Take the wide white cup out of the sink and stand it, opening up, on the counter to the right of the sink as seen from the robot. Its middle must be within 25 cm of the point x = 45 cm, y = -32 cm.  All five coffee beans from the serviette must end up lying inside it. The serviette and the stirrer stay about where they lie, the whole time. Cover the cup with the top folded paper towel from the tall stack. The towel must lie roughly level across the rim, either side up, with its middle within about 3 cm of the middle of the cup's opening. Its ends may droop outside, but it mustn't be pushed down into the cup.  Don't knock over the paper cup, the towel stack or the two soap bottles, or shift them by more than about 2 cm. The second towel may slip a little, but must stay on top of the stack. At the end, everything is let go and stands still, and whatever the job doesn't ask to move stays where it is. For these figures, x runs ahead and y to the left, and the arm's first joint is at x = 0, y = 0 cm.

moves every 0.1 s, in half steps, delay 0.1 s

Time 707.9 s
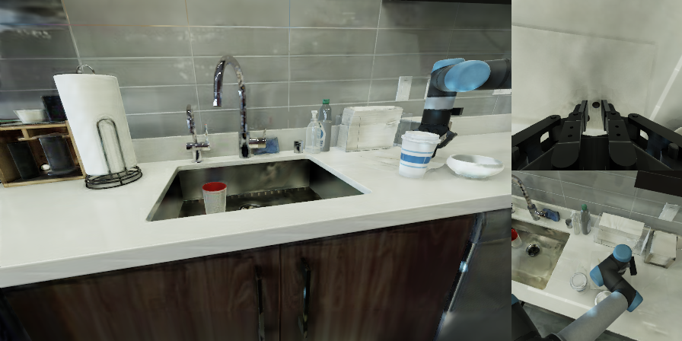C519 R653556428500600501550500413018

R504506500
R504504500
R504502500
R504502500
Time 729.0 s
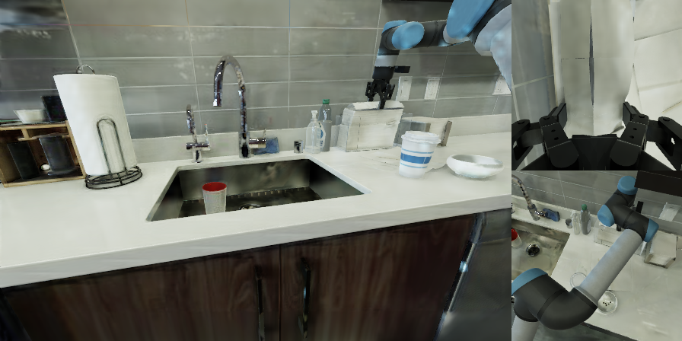C519 R632514486497599516514516402064

R499470503
R499480503
R499488503
R499496503
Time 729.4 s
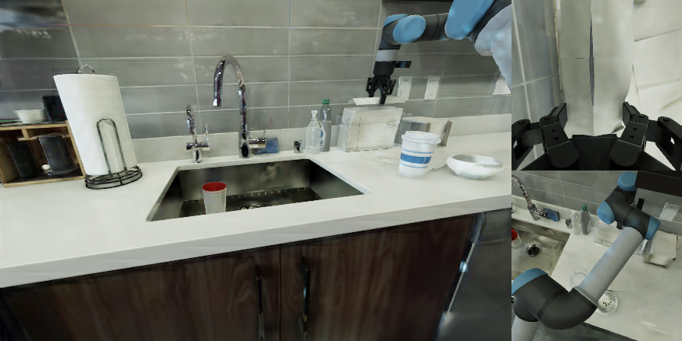C519 R632510486498599516514516402064

hold
R499504503
R499504503
R499504503
R499504503
R499504503
hold
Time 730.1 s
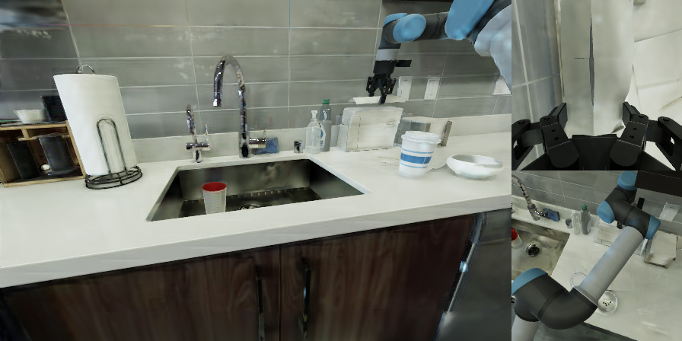C519 R632509486498599516514516402064

hold
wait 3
R504494475
R509490450
R518488408
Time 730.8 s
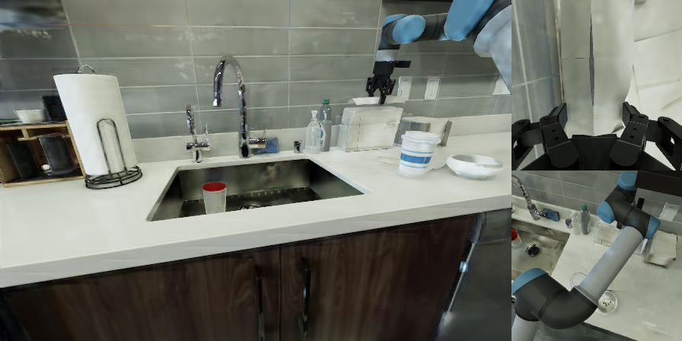C519 R632510485498599516514516402064

R526486374497500499500
R538496342
R545506320495500498500
R555524305493500499500
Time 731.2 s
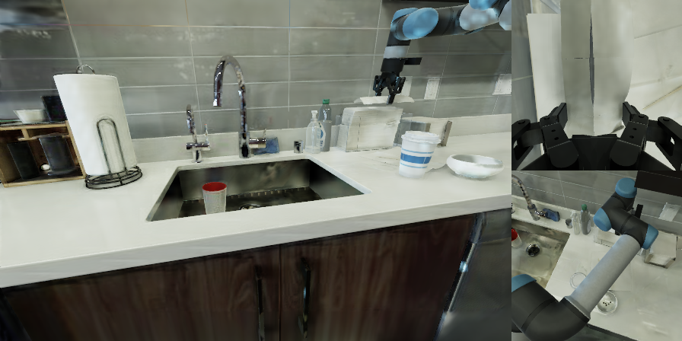C519 R635509472498599515514515402064

R564540296490500499500
R568554291487502498500
R570562288487502498500
R572568287487502498500
